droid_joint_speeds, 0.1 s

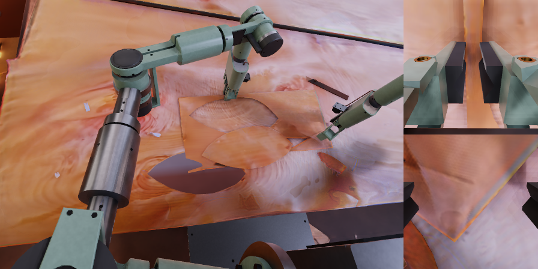R joints 131 -86 -91 -105 32 132 0, 379 -212 15, 8 18 -98, 62 -78 -9, 75. L joints 9 85 -13 -64 -76 86 19, 544 100 20, 6 1 -100, -100 1 -6, 11. Camera 38 296 755, 43 -11 -89, -11 -99 6

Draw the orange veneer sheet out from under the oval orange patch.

[0.56, -0.56, -0.99, 0.48, 0.21, -0.09, -0.20, 0.00, 0.00, 0.00, 0.00, 0.00, 0.00, 0.00, 0.00, 0.89]
